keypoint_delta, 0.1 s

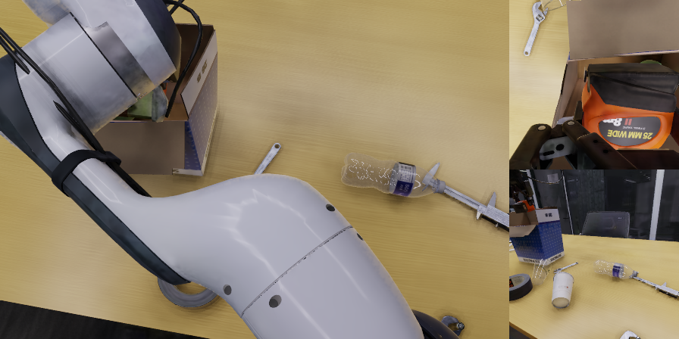R -173 658 376, 2 99 16, -99 0 11, 77. Camera 989, 0 94 34, 100 0 0

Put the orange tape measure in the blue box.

R489517522463498515544498504
